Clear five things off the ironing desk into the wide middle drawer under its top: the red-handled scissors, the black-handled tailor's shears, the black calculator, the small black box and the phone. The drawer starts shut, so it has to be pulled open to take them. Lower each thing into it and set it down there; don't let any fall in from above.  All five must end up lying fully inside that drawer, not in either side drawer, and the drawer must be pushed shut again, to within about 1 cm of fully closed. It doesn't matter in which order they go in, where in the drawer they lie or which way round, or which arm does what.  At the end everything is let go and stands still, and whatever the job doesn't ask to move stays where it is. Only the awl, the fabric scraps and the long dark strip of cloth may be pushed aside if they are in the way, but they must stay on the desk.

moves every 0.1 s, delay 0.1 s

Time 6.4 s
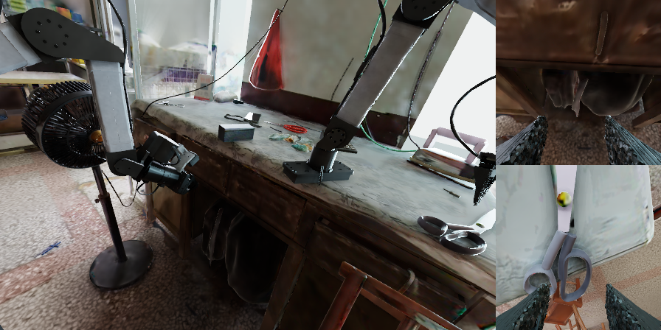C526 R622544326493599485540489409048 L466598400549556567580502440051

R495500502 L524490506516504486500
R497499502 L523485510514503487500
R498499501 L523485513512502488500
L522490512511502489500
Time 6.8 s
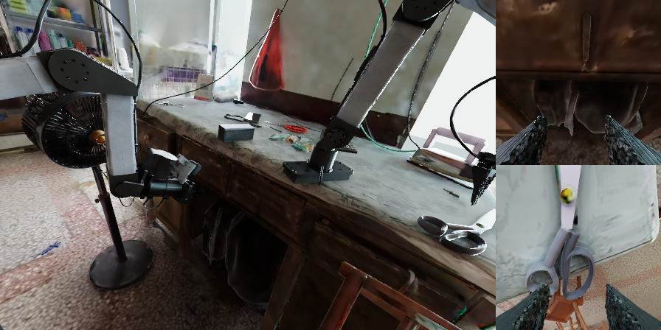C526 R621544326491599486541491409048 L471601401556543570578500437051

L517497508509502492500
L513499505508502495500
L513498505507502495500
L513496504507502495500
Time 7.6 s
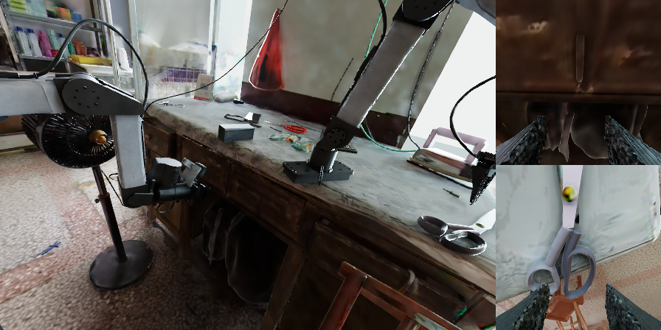C526 R621544327491599486541491409048 L477603405560532573577500437051

L507493500504502497500
L507493500504502497500
L507493500504502497500
L506495499504502497500
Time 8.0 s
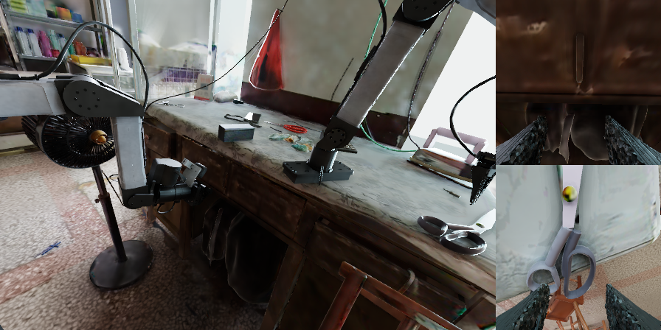C526 R621544327491599486541491409048 L477602405561530574577500437051

L504498498502502498500
L502500498
hold
hold
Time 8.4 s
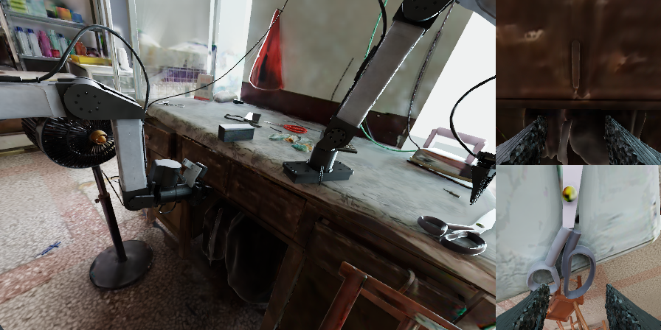C526 R621544327491599486541491409048 L478601405562527574577500436051

hold
hold
hold
R510510505504501497500 L506502509
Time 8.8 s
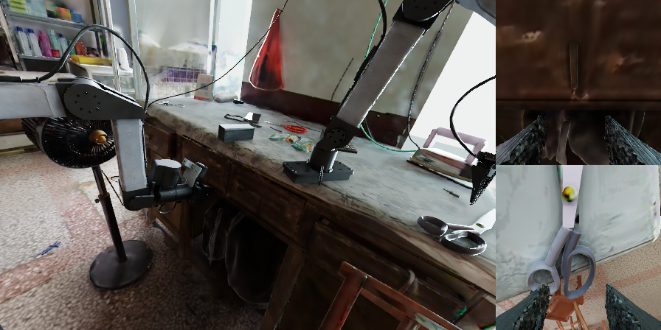C526 R621544327491599486541491409048 L479601405563527573576500435051

R521520510508503495500 L512504517501500500500
R524523512509503494500 L513506519
R529531513511504493500 L512513520499499502500
R530532515511504492500 L508519520498499504500
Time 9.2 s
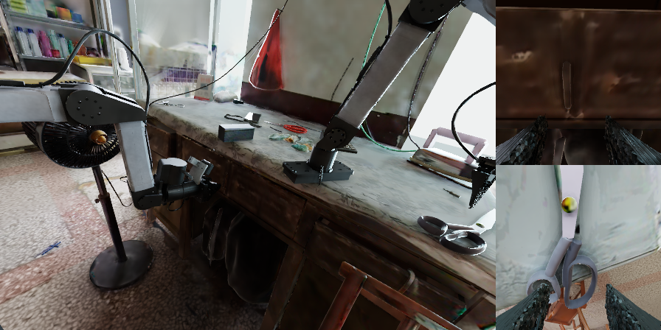C526 R623547327491599490539494408048 L485598409565521573575499434051

R529530515510504492500 L506521521497498505500
R524529512507503493500 L504520520497499505500
R518526509505502493500 L503518518496499505500
R513525508504502495500 L503517516496499505500
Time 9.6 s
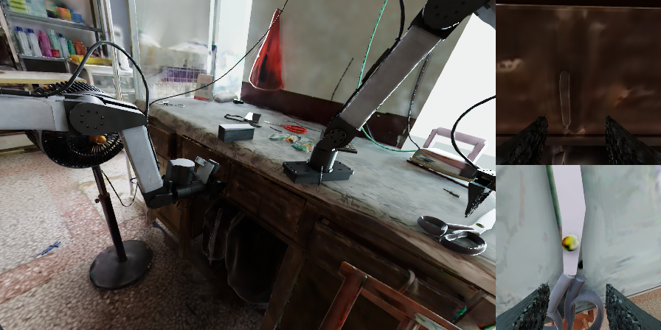C526 R629554329495600497537499407048 L489600415565519574575499434051

R508526509504502497500 L502517513496499505500
R504523510505501498500 L499516509496499505500
R503519511505501499500 L497516508496499505500
R503515511504501499500 L497515508497499505500
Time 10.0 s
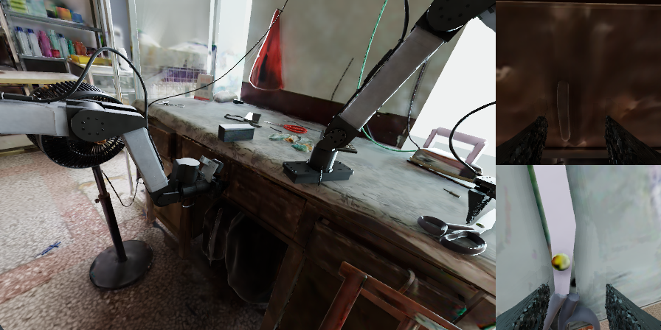C526 R631558329498600497536498407048 L492601418565519574575499434051

R502514510504501499500 L499513511497499504500
R501514510504501499500 L499512511497499504500
R501514511504501500500 L499512511497499504500
R500512510504501500500 L497512508497499504500
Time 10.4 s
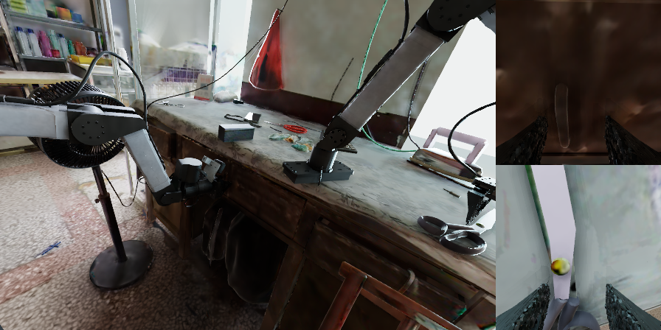C526 R631559330499600497536498407048 L493601420565519574575499434051

R502507506 L495513506497499504500
R501502503 L494513504496499505500
L494512504497498504500
L494511504497498504500
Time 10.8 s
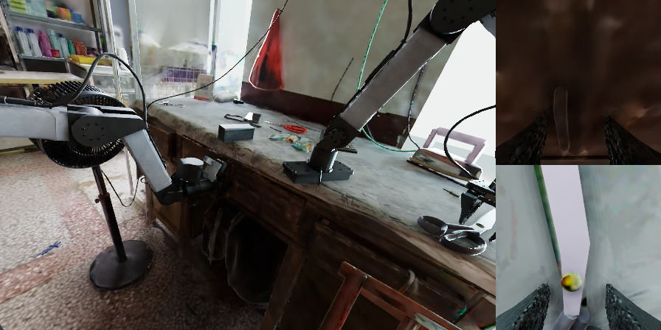C526 R631561332499600500535500407048 L494602421565520573575499434051

L494510505498498503500
L494508504498498503500
L495506504
L497503502
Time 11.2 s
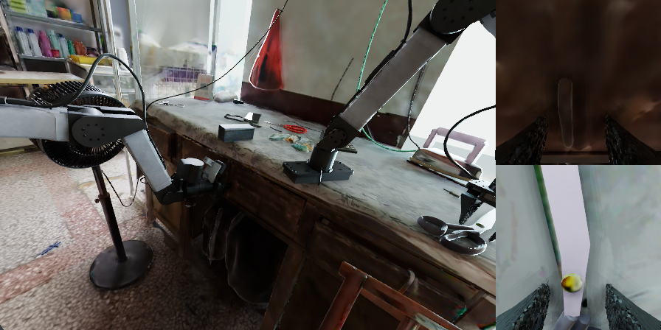C526 R631561332500600500535501406048 L493604421564523574576500435051

hold
hold
hold
hold
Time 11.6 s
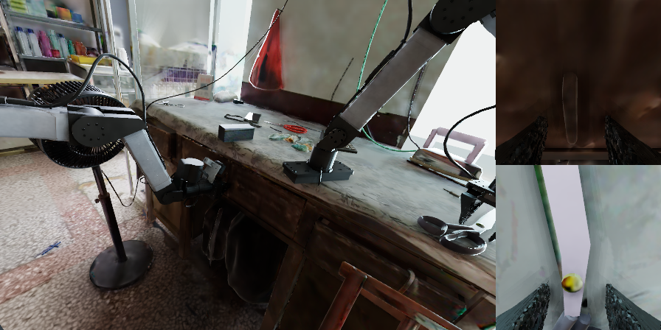C526 R631561332499600500535501406048 L492605422563524574576500435051

R499500499500499501460 L500499500500500500460
R499500499500499501460 L500499500500500500460
R499500499500499500472 L500499500500500500468
R500500499499500500481 L501499499500501500488
